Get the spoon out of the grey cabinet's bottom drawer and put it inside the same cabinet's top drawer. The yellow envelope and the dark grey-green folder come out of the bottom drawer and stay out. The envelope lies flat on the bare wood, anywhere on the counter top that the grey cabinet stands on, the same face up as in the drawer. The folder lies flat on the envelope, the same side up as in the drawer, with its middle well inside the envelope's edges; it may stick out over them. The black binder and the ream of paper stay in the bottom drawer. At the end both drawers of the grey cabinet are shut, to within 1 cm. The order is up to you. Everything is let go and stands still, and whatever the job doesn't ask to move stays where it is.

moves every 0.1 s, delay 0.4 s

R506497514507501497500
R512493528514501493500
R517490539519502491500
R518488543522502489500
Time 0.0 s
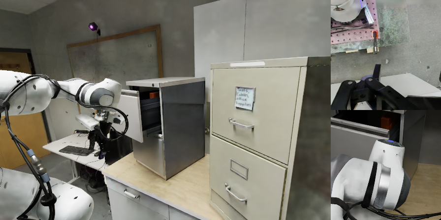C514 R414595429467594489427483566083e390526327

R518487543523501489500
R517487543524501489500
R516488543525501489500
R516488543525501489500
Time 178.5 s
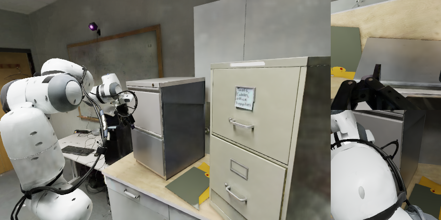C514 R439591507520596519432500573083e409516375

done
